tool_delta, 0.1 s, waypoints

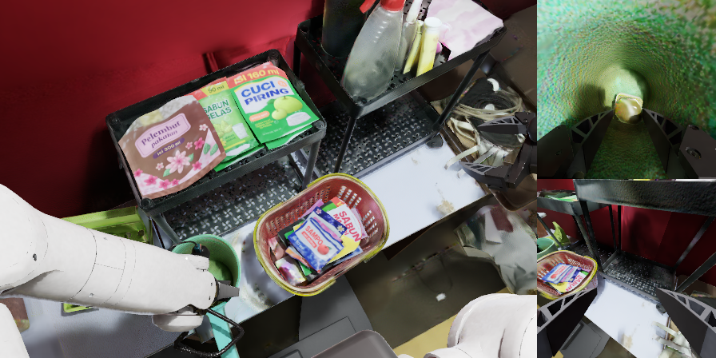R 389 671 357, -67 58 45, 56 0 83, 89. L -128 866 126, 1 99 14, 100 0 -5, 55. Camera 907, 0 92 40, 100 0 0

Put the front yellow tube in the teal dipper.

R524503497 L503499478501500500501
